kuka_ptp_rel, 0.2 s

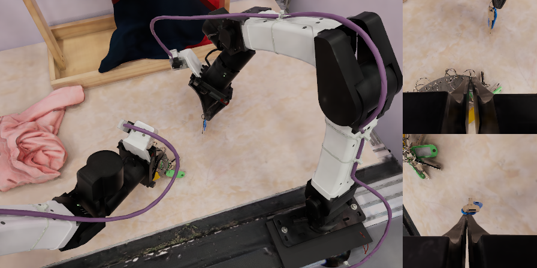R joints 16 103 76 -54 -35 -39, 301 -139 92, -4 59 -81, 84 -42 -35, 2. L joints -56 87 22 49 -9 -3, 236 0 86, 65 -70 -29, -73 -68 0, 6. Camera -118 3 724, 50 -15 -85, -30 -95 -1

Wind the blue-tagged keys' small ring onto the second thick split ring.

R: PTP_REL {A1 -0.30, A2 2.27, A3 -0.81, A4 0.26, A5 -7.76, A6 -0.38}
R: GRIP(0.0)
L: GRIP(0.0)
